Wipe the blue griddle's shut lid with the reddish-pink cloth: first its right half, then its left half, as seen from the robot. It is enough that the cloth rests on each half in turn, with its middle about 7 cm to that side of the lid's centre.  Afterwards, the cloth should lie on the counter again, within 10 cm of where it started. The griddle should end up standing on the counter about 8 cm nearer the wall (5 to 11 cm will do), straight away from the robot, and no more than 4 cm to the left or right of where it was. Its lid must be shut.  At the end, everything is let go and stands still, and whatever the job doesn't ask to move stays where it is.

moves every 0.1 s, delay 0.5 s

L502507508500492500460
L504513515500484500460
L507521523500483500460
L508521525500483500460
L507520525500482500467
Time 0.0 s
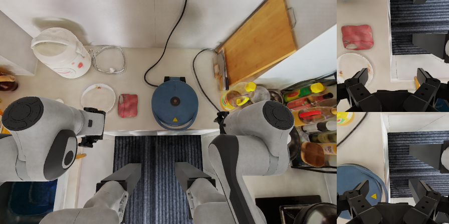C576 R564655265498600497497497400085e564569148 L436652268499600502497502400085e435568150

L507520525500483499477
L507521526500483499486
L507522525500482500500
L507521525499483500500
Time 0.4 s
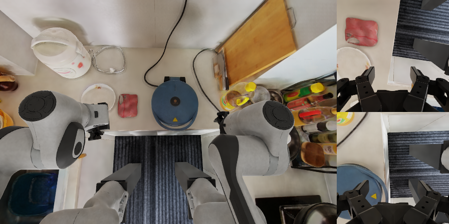C576 R564655265498600497497497400085e564569148 L439659276499600502522502403053e437565159

L508520525500483500500
L506520526500482500500
L507521525500483500500
L506522525500483500500
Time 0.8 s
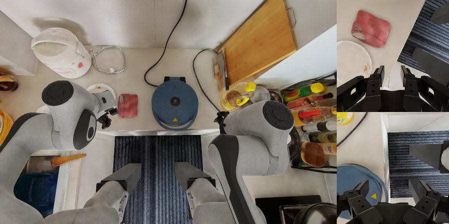C576 R564655265498600497497497400085e564569148 L441668286499600501548502412030e438562174

L506523525500482500500
L505524523500483500500
L506524522500483500500
L505525520500482501500
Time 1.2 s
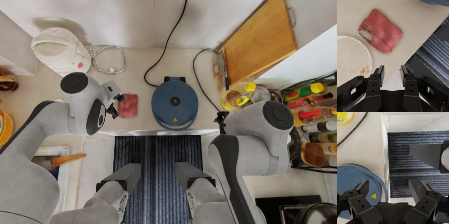C576 R564655265498600497497497400085e564569148 L445677296500600501569501428030e438561189

L505527519499483501500
L505529517500483500500
L504528515500484500500
L501517508500491500500
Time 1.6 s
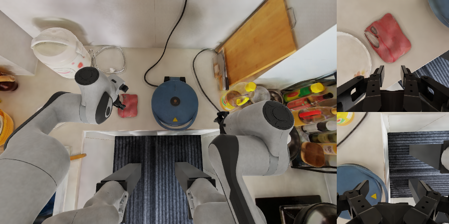C576 R564655265498600497497497400085e564569148 L447687305500600501586500449030e437564204

L501513506500492500500
L501513504500490500500
L502518504500492500500
L502515505500494500500
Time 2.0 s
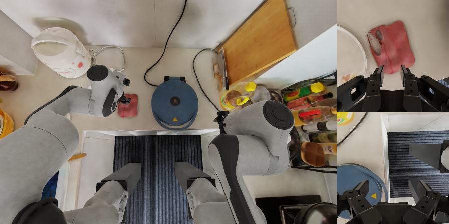C576 R564655265498600497497497400085e564569148 L449699312500600500596500474030e435567216

L499507504500496501500
L499505501500495501500
L500507501500494500500
L501509501500494500500
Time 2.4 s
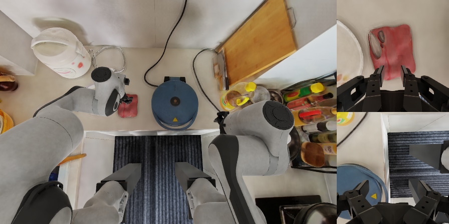C576 R564655265498600497497497400085e564569148 L450705313500600499599500486030e435570221

L500509501500493500500
L501508501500493500500
L501506502501495500500
L500503502
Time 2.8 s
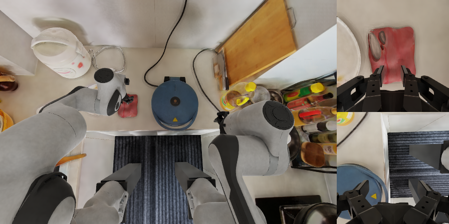C576 R564655265498600497497497400085e564569148 L449708314500600499600500494030e435572224

hold
hold
hold
L499503500
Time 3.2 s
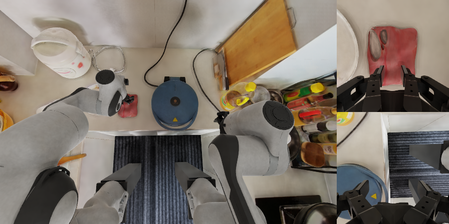C576 R564655265498600497497497400085e564569148 L450711314500600500600500503030e435573226

L499506500
L499507501
L499508502499501500500
L499507502
L499506502
L500507501
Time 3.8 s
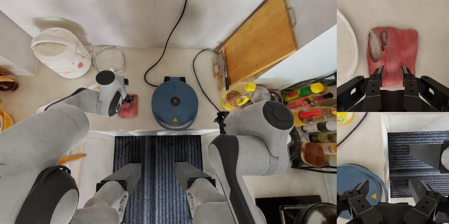C576 R564655265498600497497497400085e564569148 L449712314500600500600500503030e435573227

L500507501
L500507501
L500507501
L500507501
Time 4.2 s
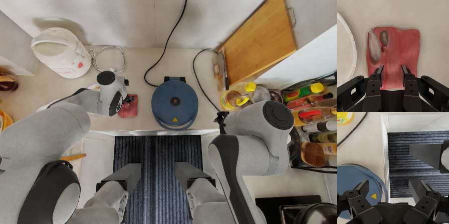C576 R564655265498600497497497400085e564569148 L449714315500600499600500502030e435575229

L500507501
L500507501
L500507501
L500507501
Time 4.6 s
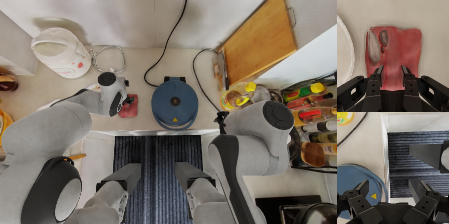C576 R564655265498600497497497400085e564569148 L449717315500600499600500502030e435576230

L500507501
L500507501
L500508501
L500500500
